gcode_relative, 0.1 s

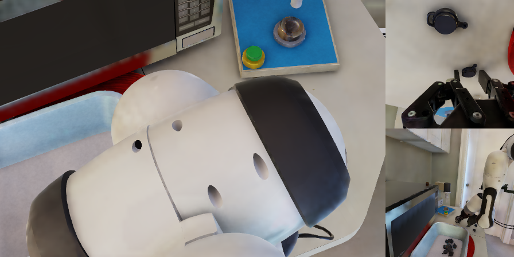R 596 -152 14, 48 -33 -81, 56 83 0, 37. Camera 162 90 954, 45 -14 -88, -31 -95 0

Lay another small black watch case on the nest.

G91 G1 X1.8 Y0.1 Z1.7 A0.0 B0.0 C0.0 S28.5
